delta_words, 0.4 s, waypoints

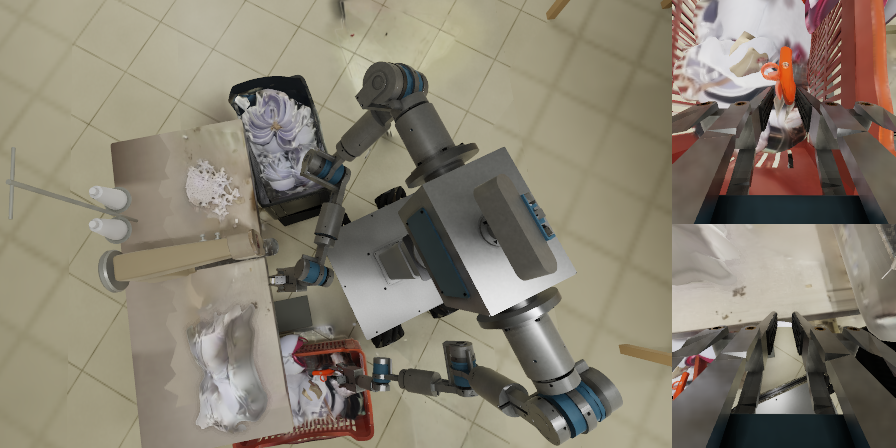R -235 1347 3, -58 82 -3, -5 0 100, 20. L -12 1606 -381, -47 88 -8, -13 2 99, 29. Base. Camera 1394, 0 99 16, 100 0 0

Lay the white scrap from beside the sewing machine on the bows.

R right 21 away 7 ccw 1 close 20 L left 1 down 22 near 1 ccw 1 tipright 1 close 29 B500500500
